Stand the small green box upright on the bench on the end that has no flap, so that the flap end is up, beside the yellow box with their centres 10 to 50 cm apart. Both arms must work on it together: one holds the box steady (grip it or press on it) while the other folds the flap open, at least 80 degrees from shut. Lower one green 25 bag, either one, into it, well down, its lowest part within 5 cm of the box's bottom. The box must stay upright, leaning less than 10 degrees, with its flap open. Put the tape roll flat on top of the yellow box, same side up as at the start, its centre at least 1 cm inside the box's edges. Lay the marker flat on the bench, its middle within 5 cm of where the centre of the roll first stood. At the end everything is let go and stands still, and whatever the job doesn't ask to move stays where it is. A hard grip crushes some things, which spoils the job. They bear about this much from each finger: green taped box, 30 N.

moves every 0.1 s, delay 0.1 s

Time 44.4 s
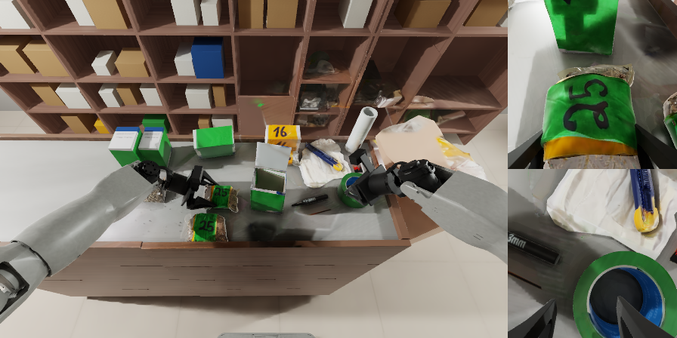C556 R571664343468587539577500564049e651605234 L470677343587548492491500400067e387611253 E500555

L500500500500500501508
L500499498
L500497499
L501495499
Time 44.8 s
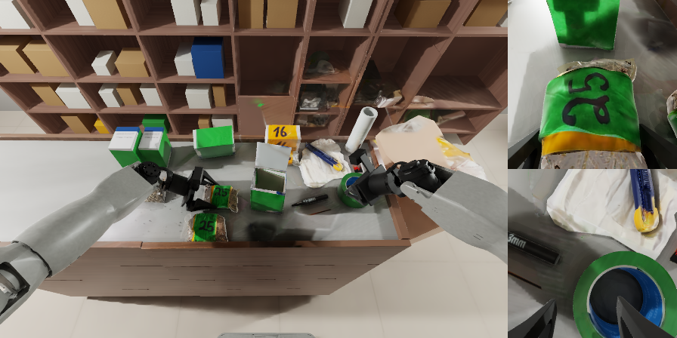C556 R571664343468587539577500564049e651605234 L469679344587549493492500400075e387611253 E500555

L498496500
L495497500
L496498500
L497498499500501500460
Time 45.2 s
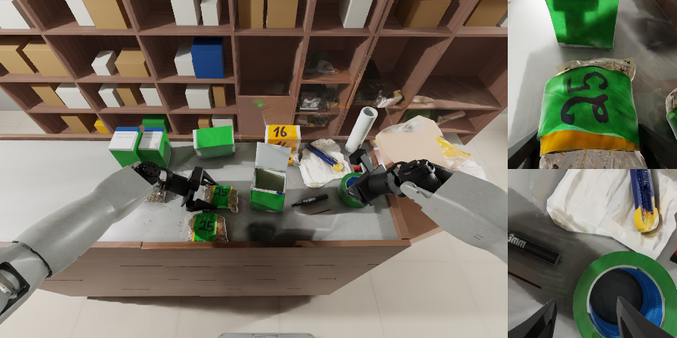C556 R571664343468587539577500564049e651605234 L469679343587550493492500400075e387611253 E500555

L498498499500501500460
L499497500500500499460
L499497500500500499460
L499498499500501500460
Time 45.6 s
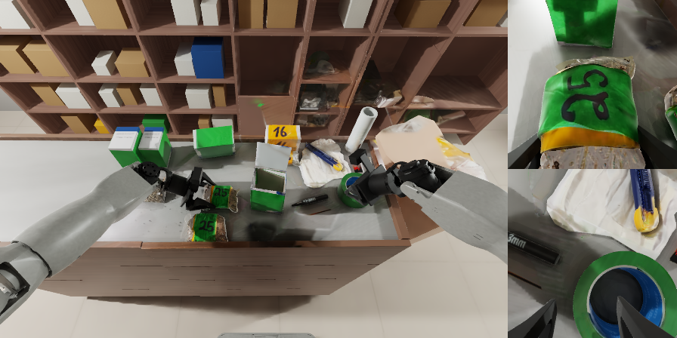C556 R571664343468587539577500564049e651605234 L469679343587549492491500400067e387611253 E500555

L499498500501501500460
L499497500
L499498500
hold
